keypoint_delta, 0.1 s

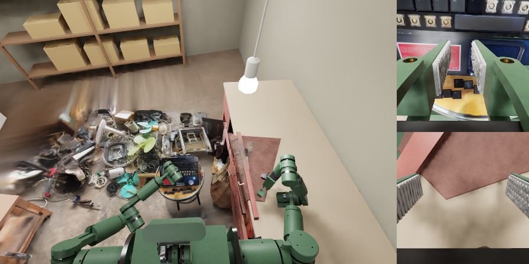R 343 1006 385, -3 100 1, 72 1 69, 85. L -210 1232 569, -5 97 23, 100 3 7, 24. Camera 1307, -2 78 63, 100 2 0

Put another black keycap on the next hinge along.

L493511467514505446505507443
